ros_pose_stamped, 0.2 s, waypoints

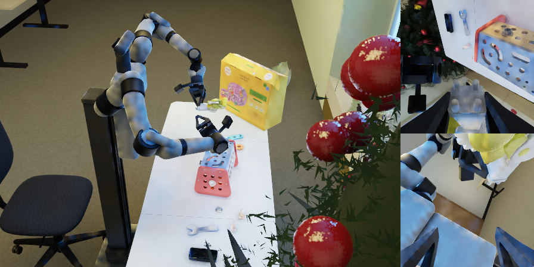R 313 -26 371, -57 81 16, 33 40 -86, 59. L 287 112 370, 17 -73 -66, 7 68 -73, 35. Camera 500 -1527 1342, -10 82 -56, 99 12 0
right_pose: {position: {x: 0.3130, y: -0.0260, z: 0.3715}, orientation: {x: -0.547, y: -0.346, z: 0.035, w: 0.761}}
right_gripper: {position: 0.0595}
left_pose: {position: {x: 0.2871, y: 0.1118, z: 0.3702}, orientation: {x: 0.000, y: 0.912, z: -0.399, w: 0.092}}
left_gripper: {position: 0.0351}

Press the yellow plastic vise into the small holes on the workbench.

right_pose: {position: {x: 0.3139, y: -0.0055, z: 0.3903}, orientation: {x: -0.481, y: -0.259, z: 0.041, w: 0.836}}
right_gripper: {position: 0.0559}
left_pose: {position: {x: 0.2697, y: 0.0614, z: 0.4241}, orientation: {x: 0.069, y: 0.883, z: -0.455, w: 0.088}}
left_gripper: {position: 0.0000}
